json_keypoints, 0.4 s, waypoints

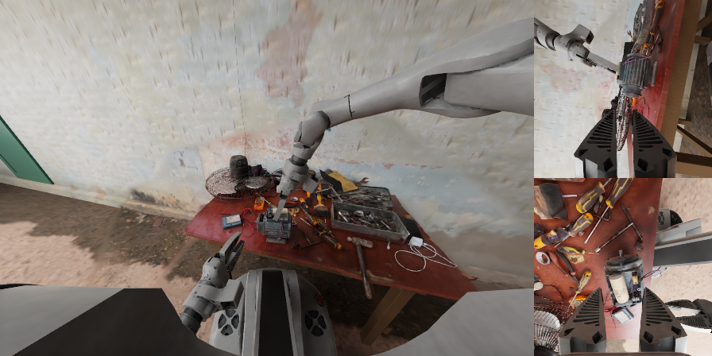R 273 -26 140, 8 25 -96, -96 27 -1, 93. L 156 130 91, 95 -31 0, -6 -17 -98, 36. Base. Camera -244 23 561, 89 0 -46, 1 -100 0
{"right": {"points": [263.0, -56.3, 255.4, 327.1, -40.8, 140.4, 218.6, -10.8, 139.1]}, "left": {"points": [41.9, 166.8, 91.2, 154.6, 125.4, 63.1, 157.8, 134.9, 118.7]}, "base": [0.0, 0.0, 0.000]}

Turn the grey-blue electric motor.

{"right": {"points": [263.1, -50.7, 236.8, 328.2, -35.5, 121.6, 216.9, -4.5, 120.8]}, "left": {"points": [42.1, 166.8, 91.1, 154.7, 125.3, 63.0, 158.0, 134.9, 118.6]}, "base": [-0.1, 0.0, 0.000]}
